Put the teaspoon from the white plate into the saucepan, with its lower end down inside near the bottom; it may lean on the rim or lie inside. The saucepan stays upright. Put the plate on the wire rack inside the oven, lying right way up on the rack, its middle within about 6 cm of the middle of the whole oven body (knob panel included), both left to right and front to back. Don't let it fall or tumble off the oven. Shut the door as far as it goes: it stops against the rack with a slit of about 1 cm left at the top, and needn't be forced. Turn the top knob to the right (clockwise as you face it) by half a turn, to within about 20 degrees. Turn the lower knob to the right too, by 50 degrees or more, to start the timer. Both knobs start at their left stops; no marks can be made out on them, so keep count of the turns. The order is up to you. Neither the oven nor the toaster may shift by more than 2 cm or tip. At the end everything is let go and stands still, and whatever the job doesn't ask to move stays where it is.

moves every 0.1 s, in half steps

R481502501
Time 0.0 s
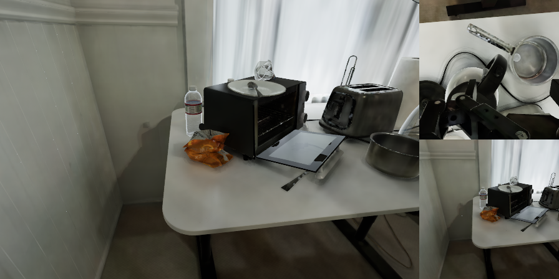C527 R678511386491597476401490497084e669419287

R461504503503500499500
R411510506510502499494
R365514510515504497494
R328516506518504497490
R310516501520504498495
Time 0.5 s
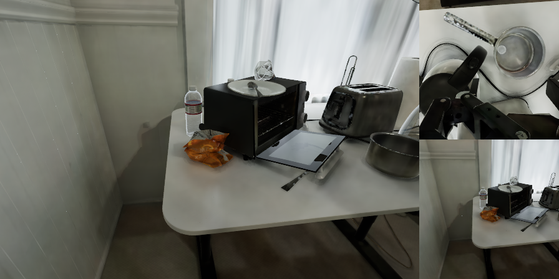C527 R663513389493598480400492496077e667418286

R307514499522506499491
R312514497522506499495
R315514499522508499491
R319514501522508499495
R318516503521508500491
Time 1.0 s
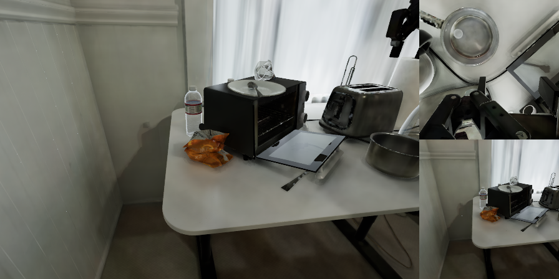C527 R622516391495600495400495496062e663418285

R318518508519508499495
R319522513520506498491
R320524520518506497495
R317522525519506495491
R314520531519506495495
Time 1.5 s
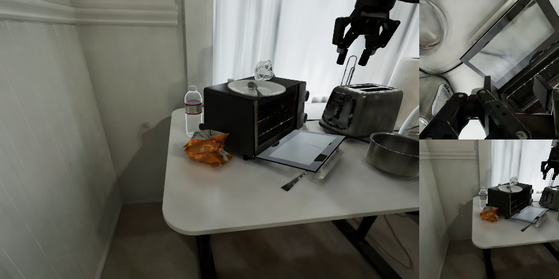C527 R591519390496600507400496497051e657419289

R312520532518506497491
R310522533518506497495
R320522535515506497492
R329520535515506497500
R351518534513506498494
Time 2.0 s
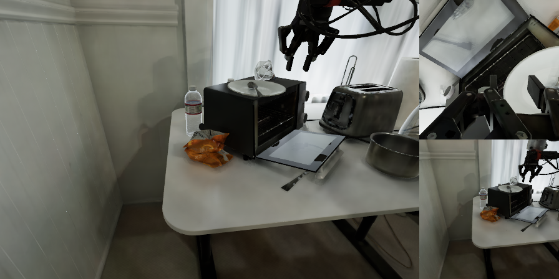C527 R555523392498598520400498498038e645425304

R368516532511506497500
R395512529509504496500
R414508524507504495500
R440504520505504496500
R459502518503506495500
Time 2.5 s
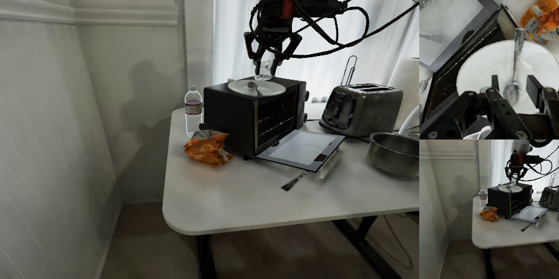C527 R537525395498597525400498499035e635432312

R479500516502504497500
R492498514502504497500
R498498511
R502498508500504496500
R503498506501504494500
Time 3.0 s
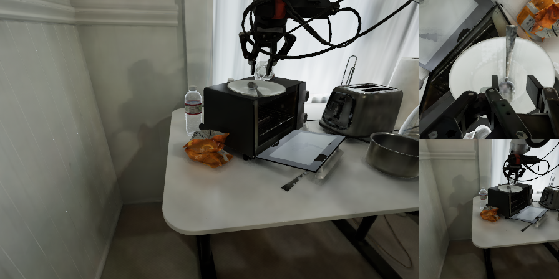C527 R535525396498597525400498499035e634434314

R503498506500504496500
R500500504
R500500504
hold
hold
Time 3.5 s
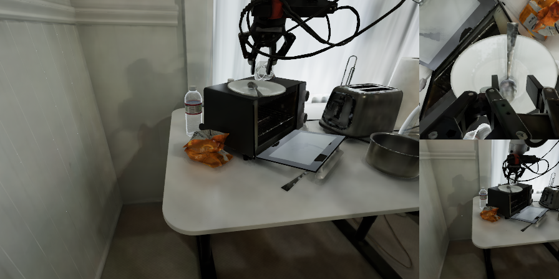C527 R535525396500597525400500501035e633435314

hold
hold
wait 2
R499522502500500500494
R497540505500500500494
R494552506500498500495
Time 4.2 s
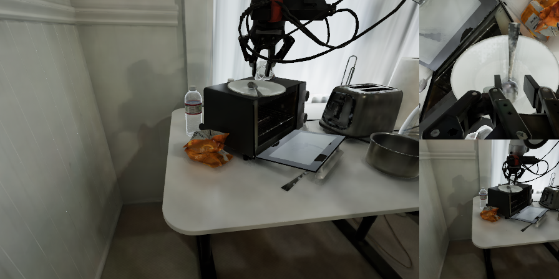C527 R535527397501597525400501501029e632435315

R491554508
R491544508
R491534508
R492526509
R493522508
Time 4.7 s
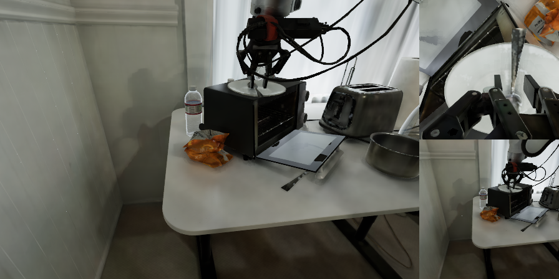C527 R535535398502597525400502500029e630438318

R493520508
R493520508
R493520508
R493516505
R494512503
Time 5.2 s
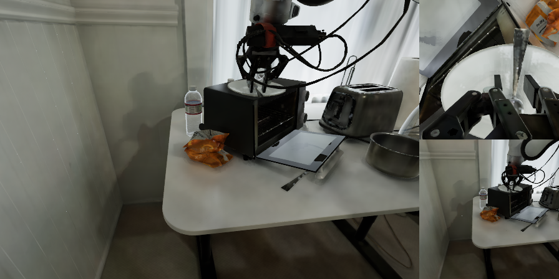C527 R535538399502597525400502500029e629439319

R494506503
R494504503
R494502503
R494502503
R497502501
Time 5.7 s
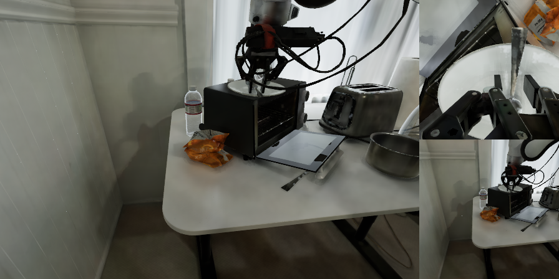C527 R534539399501597525400501500029e629440319

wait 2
R502502497
R504500498
R504500498
R504500498
R504500498
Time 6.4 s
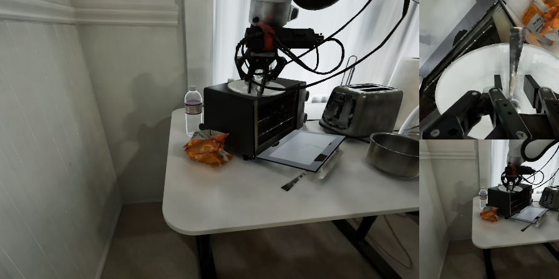C527 R534539399500597525400500500029e629440319

R504500498500500500471
R504500498500500500471
R504500498501500498473
R505500496501500498483
R504498498501502498492
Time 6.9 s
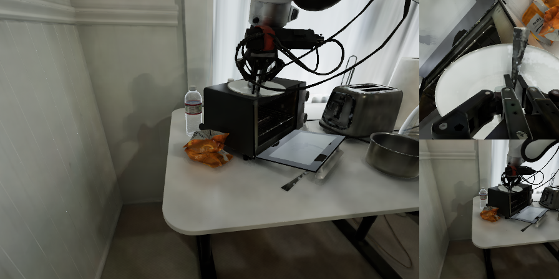C527 R534539399500597526400500500007e629440319

R504498498500500500493
R503498499500500500493
R503498499500500500493
hold
hold
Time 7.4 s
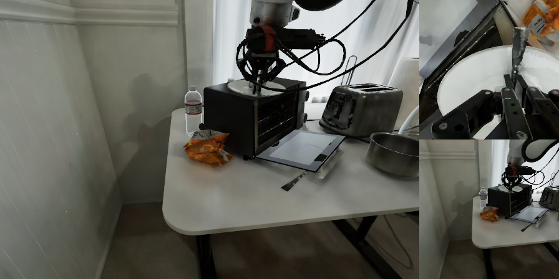C527 R534539399500597526400500500007e630439318

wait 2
R497486501
R497476501
R500446500
R501420498
R541422489491502499493
R577434480484504500493
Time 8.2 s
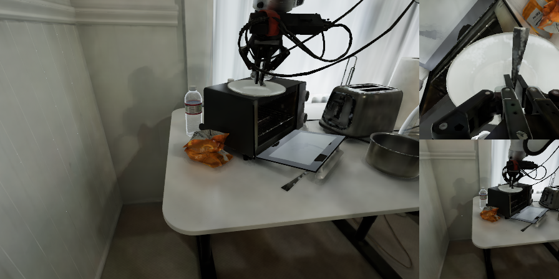C527 R536530399500596527400500502007e632436316

R624462470476506502493
R660484463470508504493
R680502457468508503493
R684510450467508504493
R680518445469508505493
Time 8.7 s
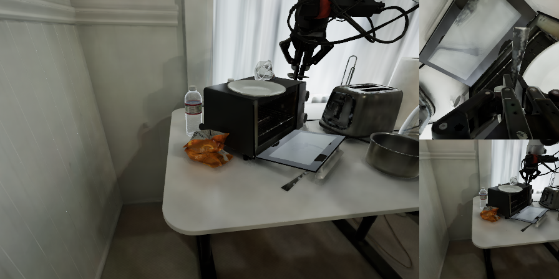C527 R565529396501600510400500510007e645427308

R674524444469508505493
R668534445471508506493
R663542446471508506493
R657548448470506508493
R654550450470506508493
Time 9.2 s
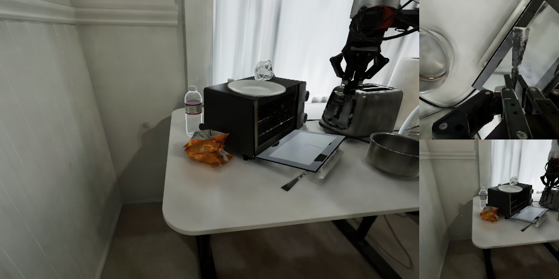C527 R598539388499600492402501518007e654422300

R650550453470506508493
R648548456472508509493
R633544462473506510493
R621540466475506511493
R598536474481504510493
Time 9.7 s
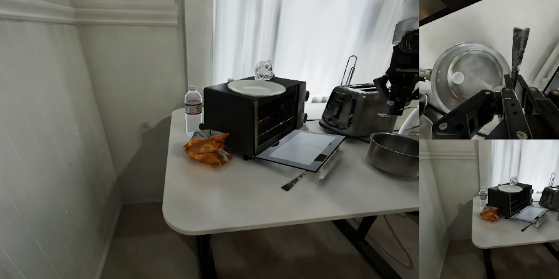C527 R628550381496597475403502525007e659421300

R579536479486502508493
R556534486489500507493
R539532493493498508493
R522526501496496507493
R511520509499496506493
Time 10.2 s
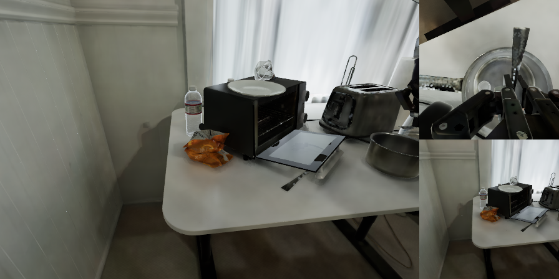C527 R640556376494595470404503527007e662422301

R501512514501496505493
R494506518501498505493
R492502518501498505493
R491500520501498505493
R491500520501498505493
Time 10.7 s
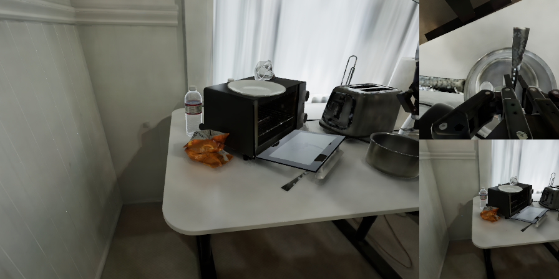C527 R641557376494595470404503526007e662422302

R491500520501498505493
R490500517
R491500516
R493500512
R493500508
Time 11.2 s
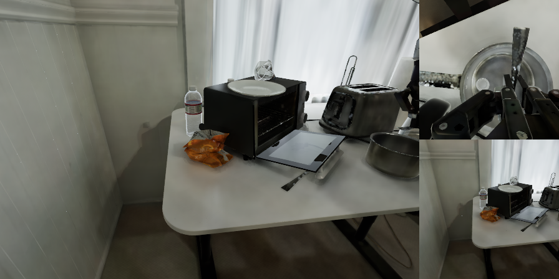C527 R641557378492595471403500526007e662422303

R496500502
hold
R500498496
R500498496
R502498497
R500498496
R500498496
R500498496
R500498496
R500498496
R502498497
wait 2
R501528498
R502558497
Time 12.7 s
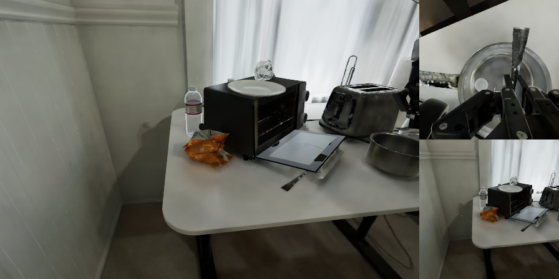C527 R640558378492595470403500526007e661423304

R502576497
R500590500
R498588503
R497580505
R496564507
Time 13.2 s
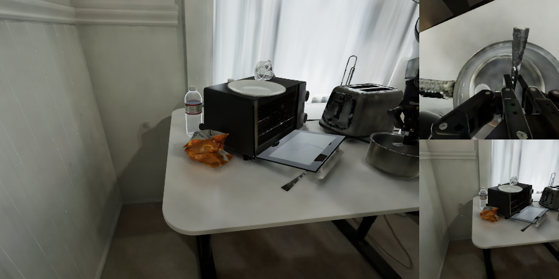C527 R641570377492595469404501526007e661425311

R496554507
R498544508
R498536508
R498534508
R498532508
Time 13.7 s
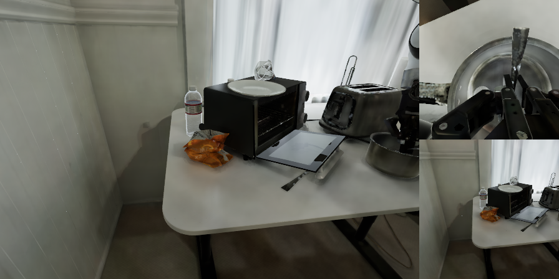C527 R641577377492595469404501526007e660428316

R496532507
R496532507
R496528507
R498522508
R497516510
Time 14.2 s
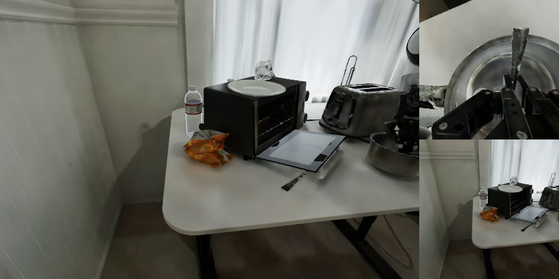C527 R641580376492595469404501526007e660429318

R497512510
R497510510
R496510507
R497508505
R496506502
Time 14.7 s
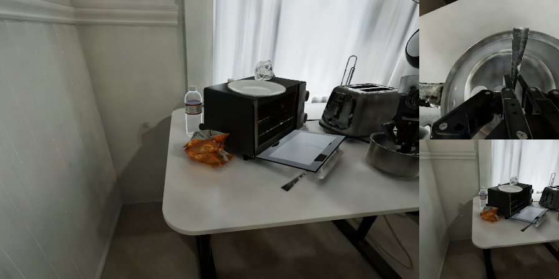C527 R641581377492595470403500526007e659430319

hold
hold
hold
hold
R500496500500500500519
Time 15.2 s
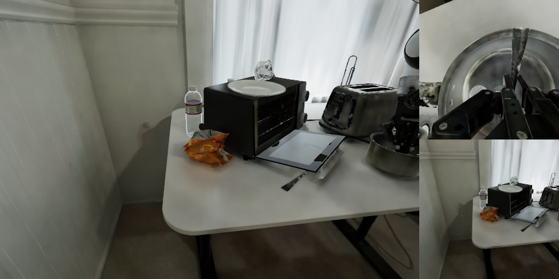C527 R640581378492595470403500526007e659430319

R501496498500500500519
R503496499500500500518
R503494499500500500509
R503480499
R502464501
